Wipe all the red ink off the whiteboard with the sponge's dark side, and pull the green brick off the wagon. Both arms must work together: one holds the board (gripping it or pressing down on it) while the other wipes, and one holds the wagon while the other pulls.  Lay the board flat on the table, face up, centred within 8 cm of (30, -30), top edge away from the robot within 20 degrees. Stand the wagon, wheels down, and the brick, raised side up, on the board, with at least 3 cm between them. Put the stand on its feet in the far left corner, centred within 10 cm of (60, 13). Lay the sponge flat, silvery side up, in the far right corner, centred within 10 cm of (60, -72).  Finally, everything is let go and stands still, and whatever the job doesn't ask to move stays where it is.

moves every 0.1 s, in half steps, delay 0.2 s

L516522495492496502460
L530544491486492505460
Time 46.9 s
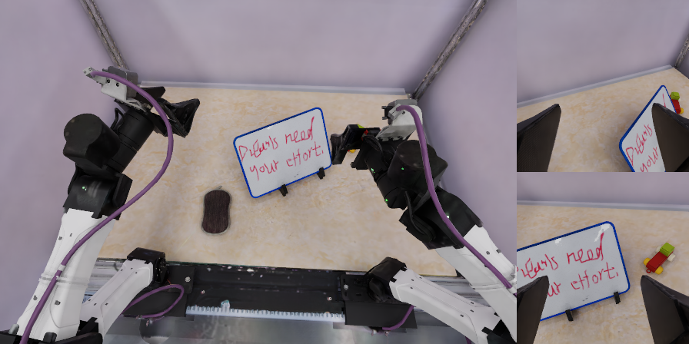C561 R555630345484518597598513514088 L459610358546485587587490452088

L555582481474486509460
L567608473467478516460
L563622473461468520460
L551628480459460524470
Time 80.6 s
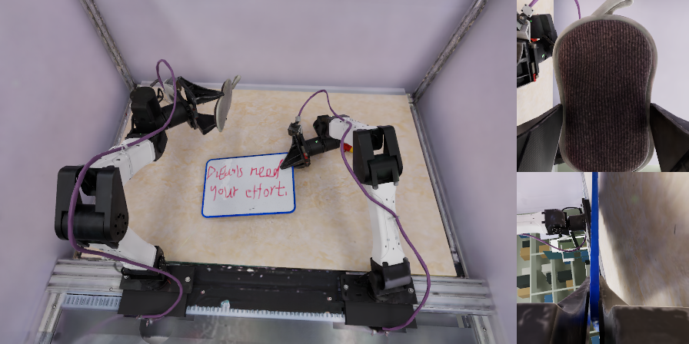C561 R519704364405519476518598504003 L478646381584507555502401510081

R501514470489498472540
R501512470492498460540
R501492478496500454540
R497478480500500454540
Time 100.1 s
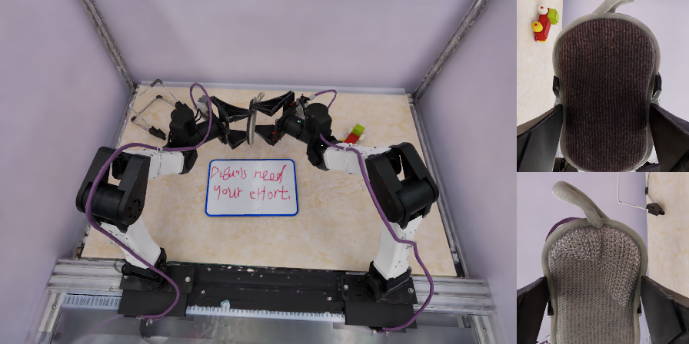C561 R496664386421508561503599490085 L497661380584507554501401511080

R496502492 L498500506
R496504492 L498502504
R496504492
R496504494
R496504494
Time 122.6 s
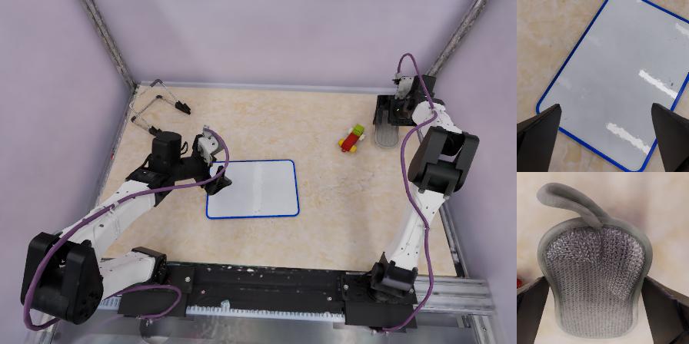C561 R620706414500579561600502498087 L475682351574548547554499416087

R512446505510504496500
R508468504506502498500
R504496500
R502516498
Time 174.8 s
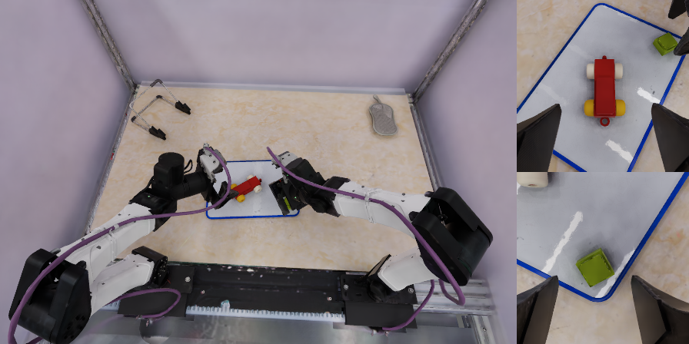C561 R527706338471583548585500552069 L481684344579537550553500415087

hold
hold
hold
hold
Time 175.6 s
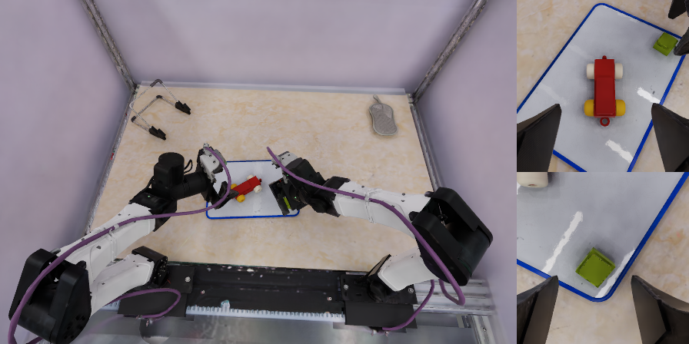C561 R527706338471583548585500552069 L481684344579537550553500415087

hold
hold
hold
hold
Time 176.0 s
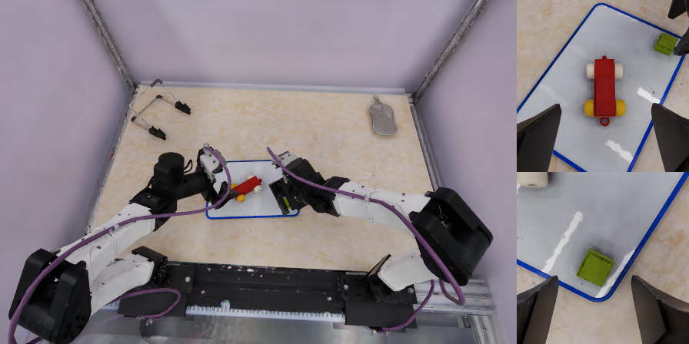C561 R527706338471583548585500552069 L481684344579537550553500415087

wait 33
R500512500500500500492
R500524500500500500492
R498532500500500500487
R494532504502500502492
R490514510504500504460
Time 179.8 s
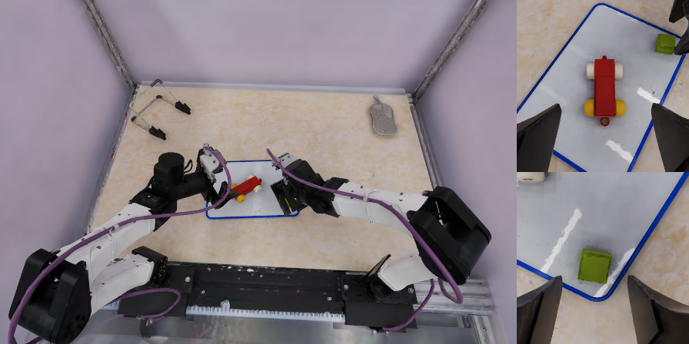C561 R528710337472584546585500552060 L481684344579537550553500415087

R489500515506500506460
R487490515506500506460
R490492510504500506470
R494494506502500504470
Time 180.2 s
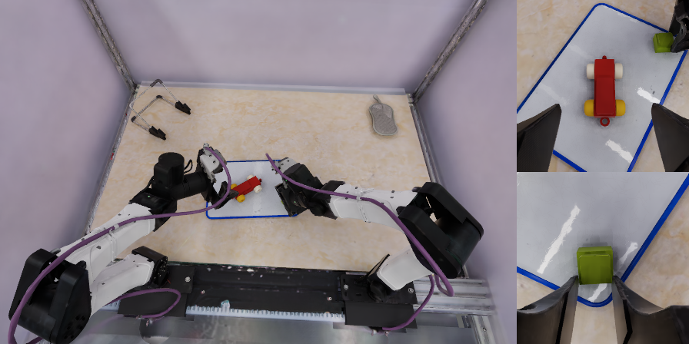C561 R528712337472584546585500552030 L481684344579537550553500415087

R494494506502500502470
R492478506
R490462508
R477462527
R464464544
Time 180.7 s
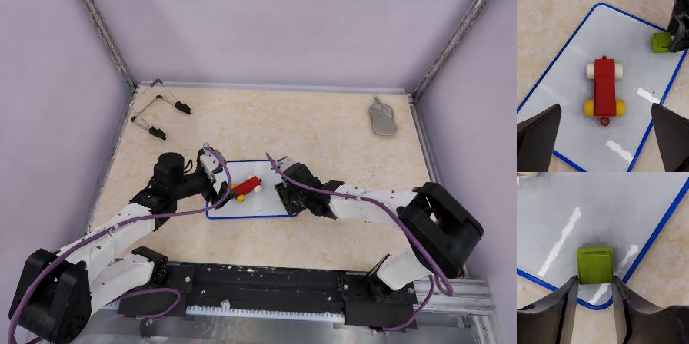C561 R528712337472584546585500552030 L481684344579537550553500415087

R462482544504502504490
R473508531
R489520515
R489514515
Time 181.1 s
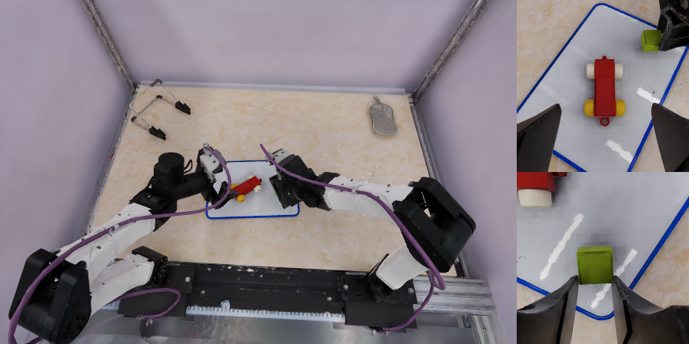C561 R523709342472584547585500552030 L481684344579537550553500415087

R487500515506500506490
R491498512504500504490
R494500508
R496500506
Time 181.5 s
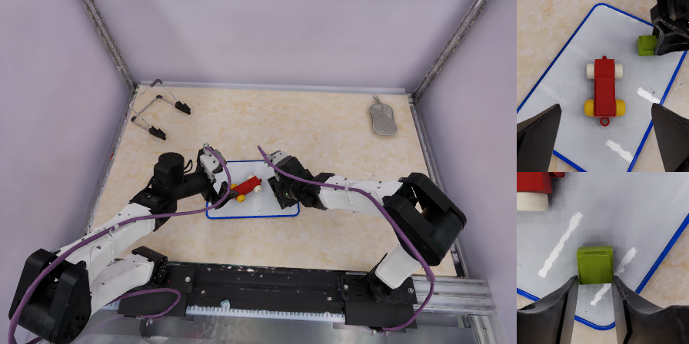C561 R522712343472584546585500552030 L481684344579537550553500415087

R496498504502500502514
R496498504502500502507
R496500504502500502506
hold
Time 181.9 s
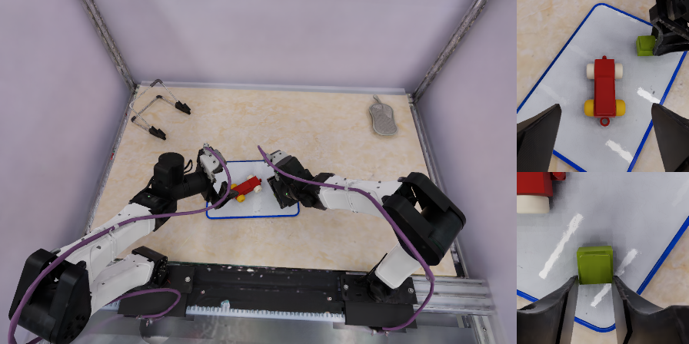C561 R522712343471584547585500552035 L481684344579537550553500415087

hold
hold
hold
R502500498500500500525
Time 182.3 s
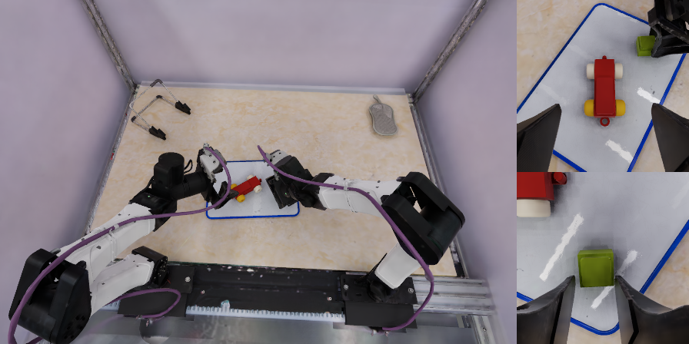C561 R521712344471583547585500552037 L481684344579537550553500415087

R502500498500500500525
R502500498500500500518
hold
hold
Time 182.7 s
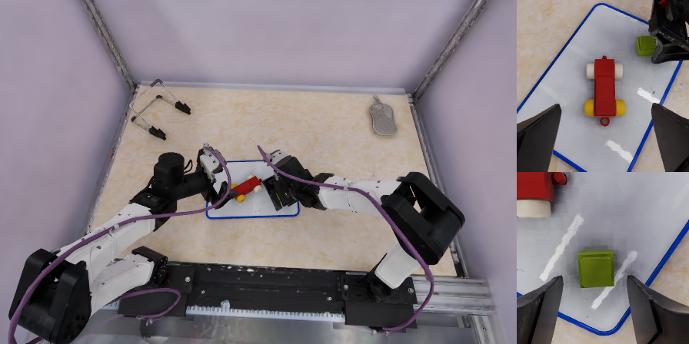C561 R521712344471583547585500552061 L481684344579537550553500415087

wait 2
R500480500
R500464502
R506440500
R510416500
R528388493502500502513
R551378486502500502513
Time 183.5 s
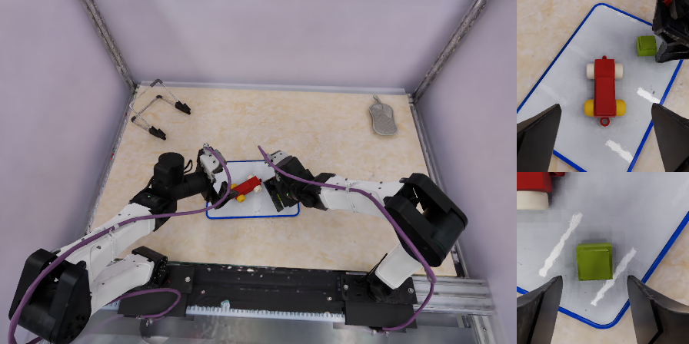C561 R523709342472584546585500552061 L481684344579537550553500415087

R571386479500500498519
R579398474498500496510
R563424475496498494511
R549444476494496494505
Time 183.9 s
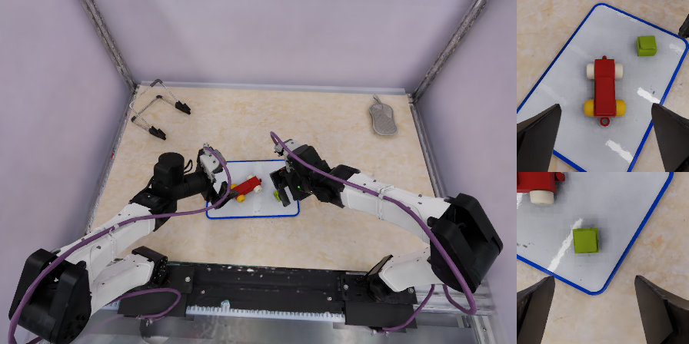C561 R530692341470581550586501550083 L481684344579537550553500415087

R531466483494496494500
R518478489496496494500
R508482496
R504482502
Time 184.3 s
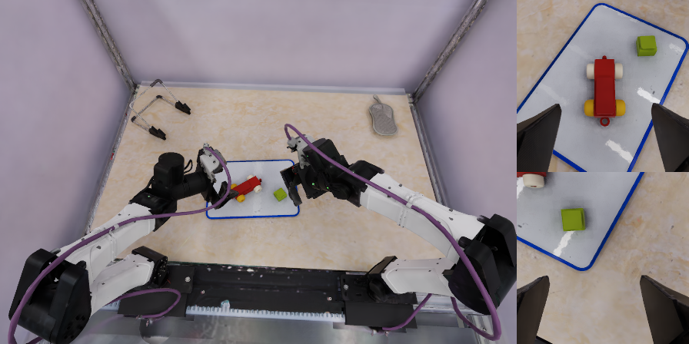C561 R536687338471583548586501551087 L481684344579537550553500415087

R502480504
R500478506
R500480506
R500486504
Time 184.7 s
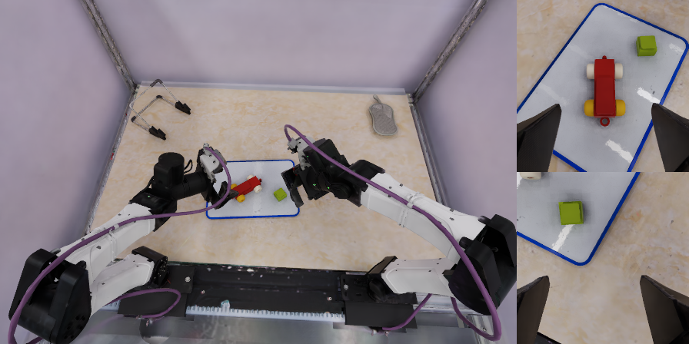C561 R536686338472584547586500551087 L481684344579537550553500415087

R502494502
hold
hold
hold
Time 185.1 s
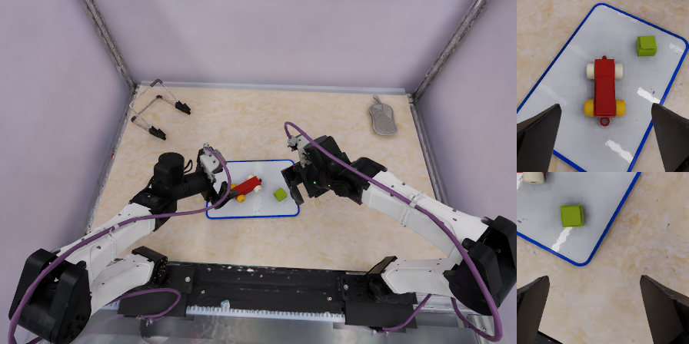C561 R536684338471583547585500552087 L481684344579537550553500415087

hold
hold
hold
hold
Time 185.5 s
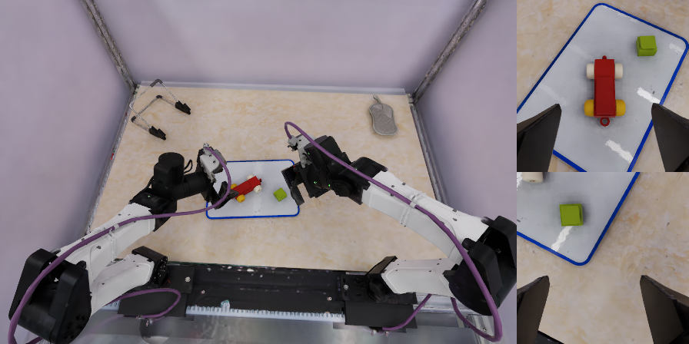C561 R536684338471583547585500552087 L481684344579537550553500415087

hold
hold
hold
hold
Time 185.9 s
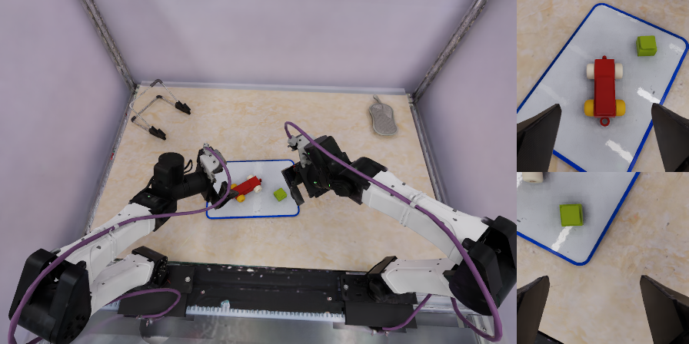C561 R536684338471583547585500552087 L481684344579537550553500415087

hold
hold
hold
hold
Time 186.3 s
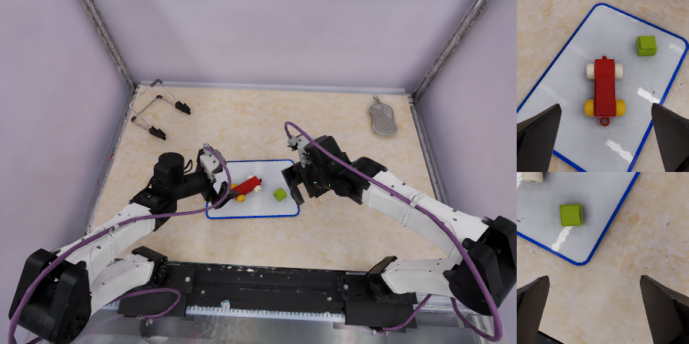C561 R536684338471583547585500552087 L481684344579537550553500415087

hold
hold
hold
hold
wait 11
done
